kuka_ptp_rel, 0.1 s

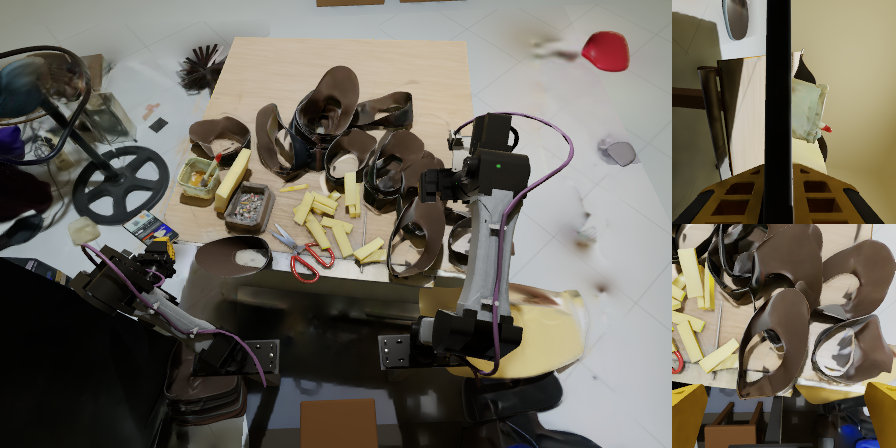R joints -13 77 97 -83 -6 -10, 276 -274 297, 46 1 -89, -2 -100 -2, 93. L joints 58 120 26 74 61 -74, 304 438 42, 98 -9 -16, 16 1 99, 9. Camera -145 -29 963, 47 0 -88, -4 -100 -2

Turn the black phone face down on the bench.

L: PTP_REL {A1 -0.02, A2 -0.42, A3 1.29, A4 -0.64, A5 -1.87, A6 -0.31}
L: GRIP(0.0)
